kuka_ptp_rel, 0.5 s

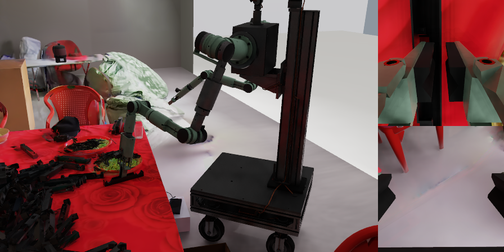R joints 108 -86 -69 -81 13 52 -8, 735 -432 97, 75 0 -66, 1 -100 1, 75. L joints 73 85 -87 -89 -5 99 -74, 519 542 29, 11 17 -98, 83 -56 -1, 10. Torso joints 459. Base. Camera -430 1924 874, 38 -86 -34, -92 -40 0

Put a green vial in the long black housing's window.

L: PTP_REL {A1 -0.38, A2 -0.60, A3 0.30, A4 -5.31, A5 -0.20, A6 4.00, A7 1.43}
L: GRIP(51.2)
